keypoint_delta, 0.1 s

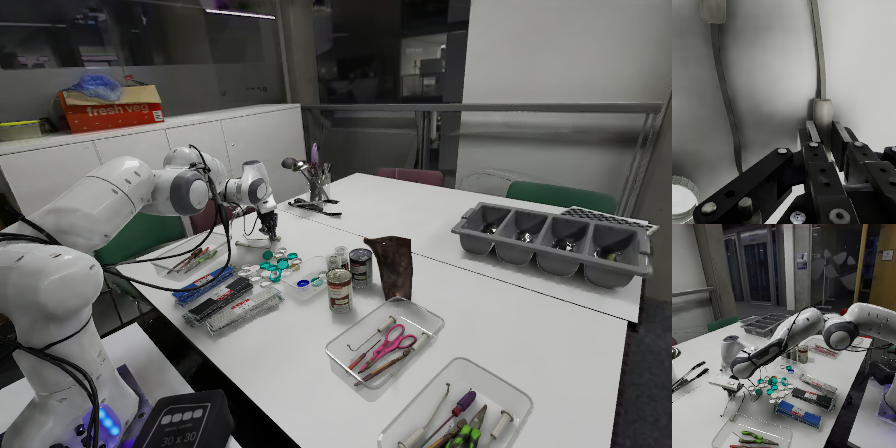R -310 607 1240, 5 99 16, 29 -17 94, 14. Camera 627, -3 41 91, 100 7 0

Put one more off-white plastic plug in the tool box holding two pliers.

R498451501501498506488504481
